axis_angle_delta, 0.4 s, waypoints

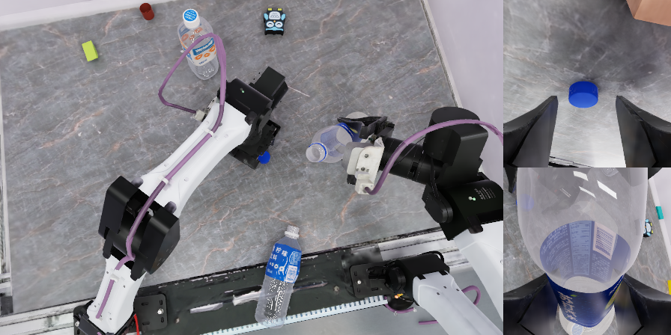R 293 -186 176, 50 76 -41, 79 -21 57, 48. L 316 -48 24, -1 0 -100, 76 -64 -1, 56. Camera 145 -5 753, 19 -2 -98, -14 -99 0

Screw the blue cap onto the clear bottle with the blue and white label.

right position: 0.0 0.0 -0.1; rotation: -0.47 0.71 -0.53 0.4; gripper: 0.5
left position: -0.2 0.1 -0.6; rotation: 0.59 0.77 -0.24 0.8; gripper: 5.6
